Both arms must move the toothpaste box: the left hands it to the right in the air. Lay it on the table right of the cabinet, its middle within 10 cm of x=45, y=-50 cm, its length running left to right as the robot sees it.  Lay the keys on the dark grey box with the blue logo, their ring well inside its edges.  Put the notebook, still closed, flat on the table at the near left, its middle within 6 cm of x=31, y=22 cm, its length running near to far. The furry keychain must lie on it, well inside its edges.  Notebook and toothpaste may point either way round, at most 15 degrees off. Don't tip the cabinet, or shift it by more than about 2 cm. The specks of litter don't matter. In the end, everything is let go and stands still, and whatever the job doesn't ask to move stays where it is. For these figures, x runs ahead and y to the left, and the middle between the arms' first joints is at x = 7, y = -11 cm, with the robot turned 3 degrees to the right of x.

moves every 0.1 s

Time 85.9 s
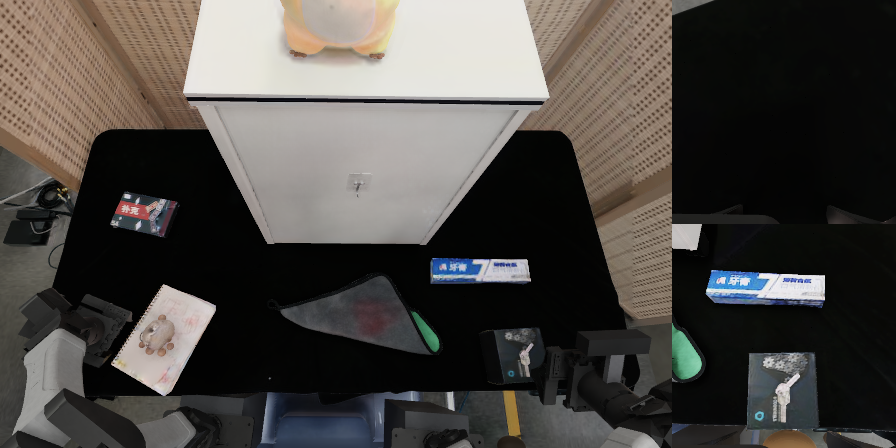C568 R605678251499585553600500502075 L381721271468594514535498594074

L541506472496483495500
L541506472496483495500
L543506473496482494500
L544506475496482494500
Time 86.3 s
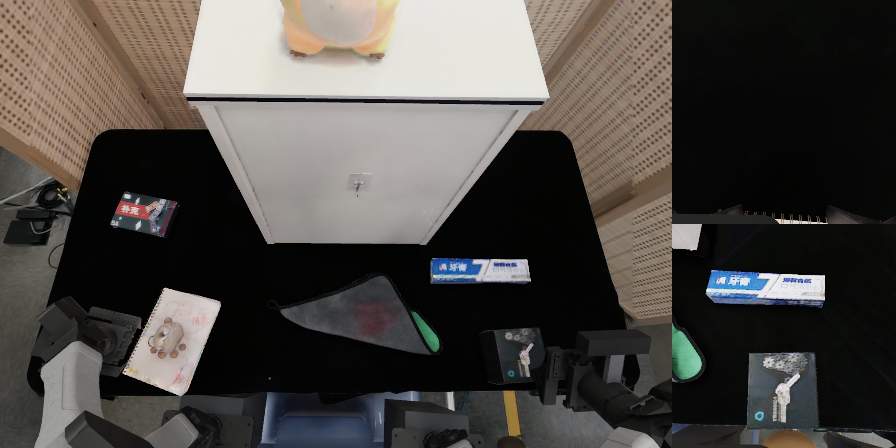C568 R605678251499585553600500502075 L388721266466593509519497598074

L544506475496482494500
L543506476496482494500
L542505477497482494500
L530500480496487495500
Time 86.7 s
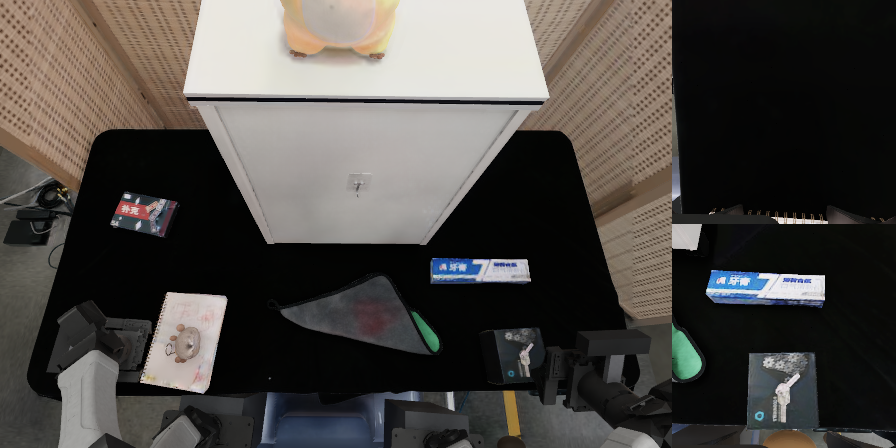C568 R605678251499585553600500502075 L396721263465594504503497600074

L519495483496491495500
L510482486496495495500
L504467490497498496500
L494449495
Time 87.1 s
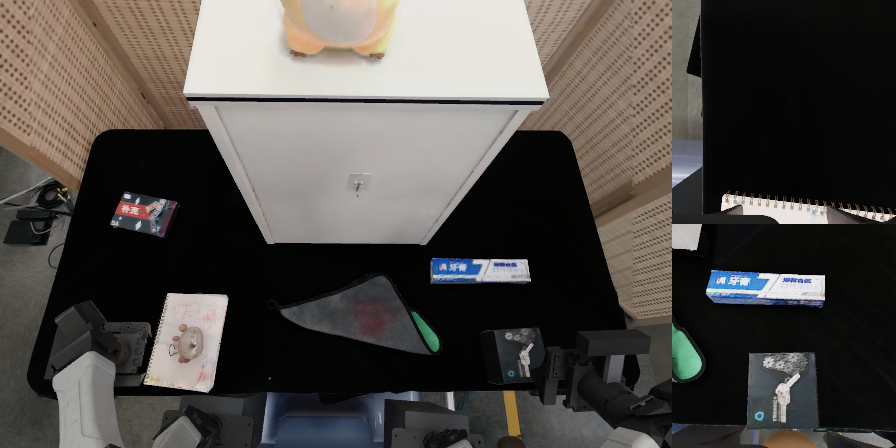C568 R605678251499585553600500502075 L398717261468595499498500600074

L489441494
L492447490498502497500
L498456488496503495500
L508477487495504493500
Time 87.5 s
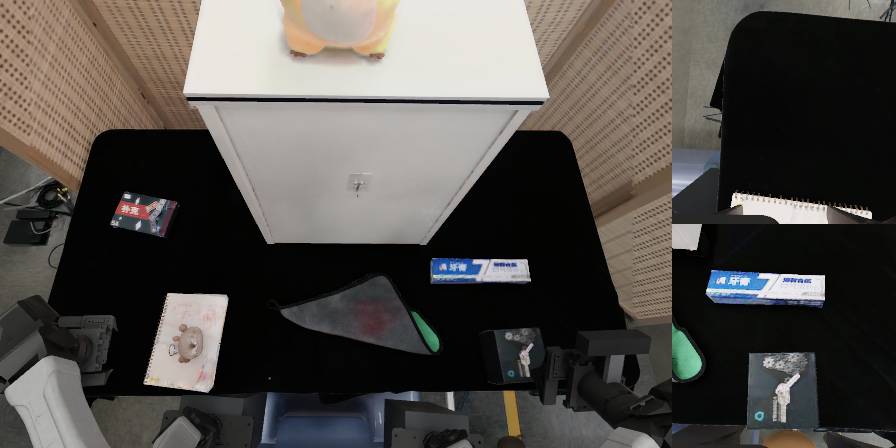C568 R605678251499585553600500502075 L388696263463593502494495600074

L514494488495504493500
L516504489495504493500
L515505491496504493500
L512505493497503495500
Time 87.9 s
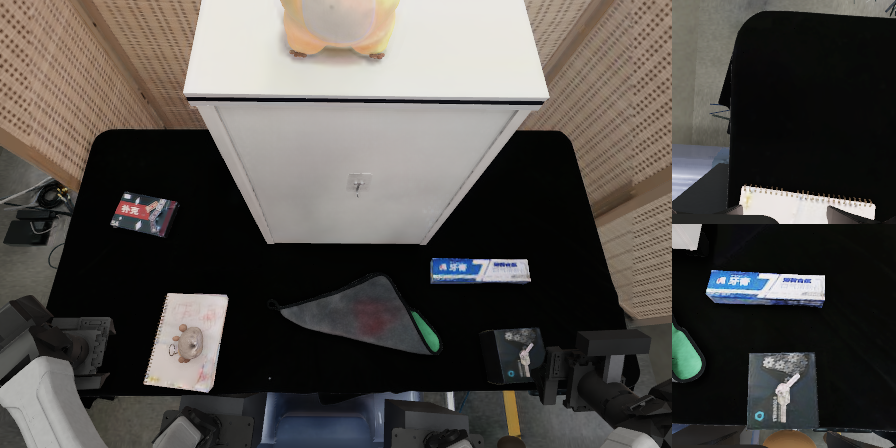C568 R605678251499585553600500502075 L390695261466594500496498600074

L511505495498503495500
L508504496498502496500
L507504497499502497500
L504503498
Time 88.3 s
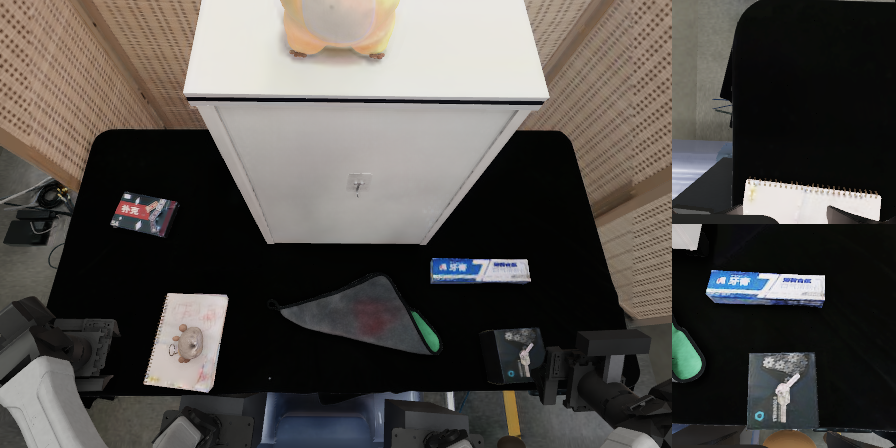C568 R605678251499585553600500502075 L392696260469595499498500600074

L502502499
hold
hold
hold
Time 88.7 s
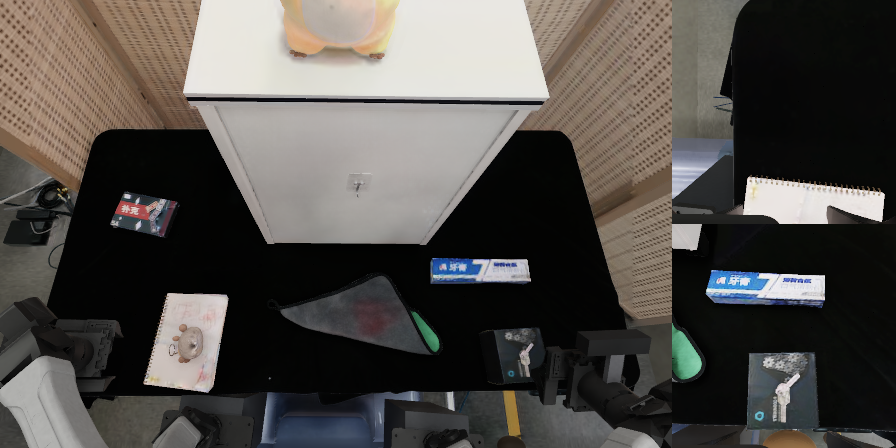C568 R605678251499585553600500502075 L392696260470595499498500600074

hold
hold
hold
hold
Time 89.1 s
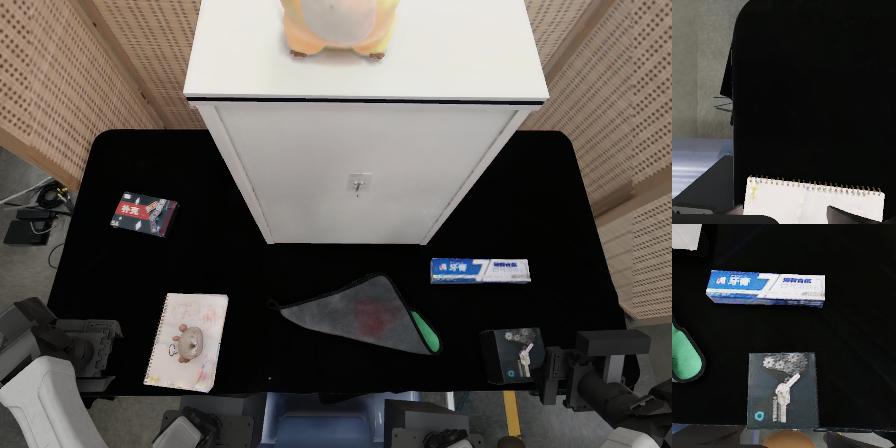C568 R605678251499585553600500502075 L392696260470595499498500600074

hold
hold
hold
hold
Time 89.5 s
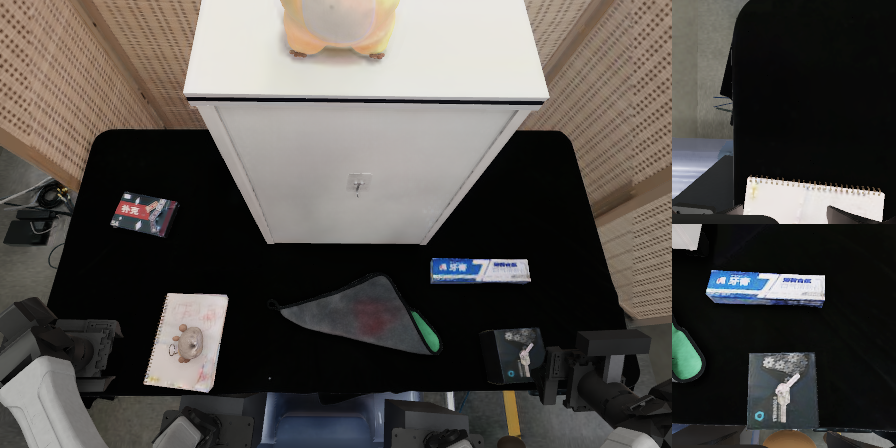C568 R605678251499585553600500502075 L392696260470595499498500600074

hold
hold
hold
hold
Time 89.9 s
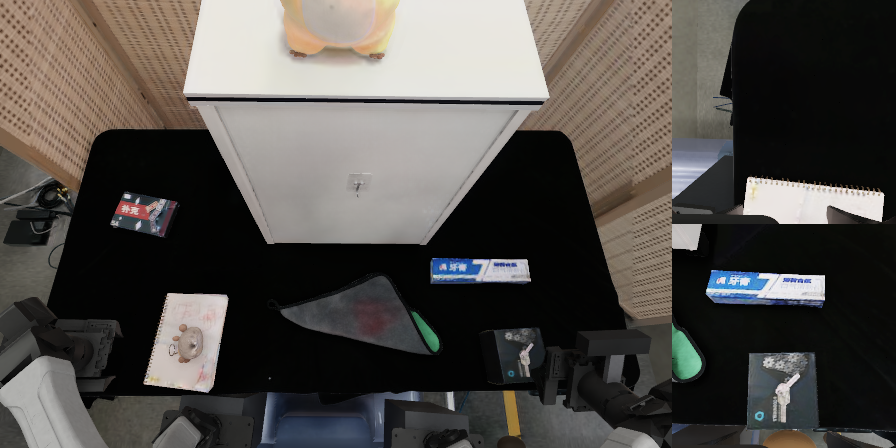C568 R605678251499585553600500502075 L392696260470595499498500600074

done
